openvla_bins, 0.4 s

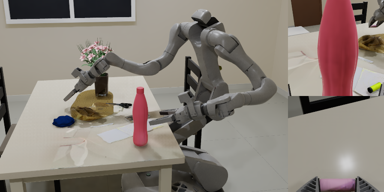R -486 11 2141, -69 58 42, 26 -34 90, 48. L 60 105 1607, -86 19 48, 41 -31 86, 119. Camera 811, 0 -94 -34

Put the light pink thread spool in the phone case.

128 129 129 128 128 128 9 128 128 128 128 128 128 255
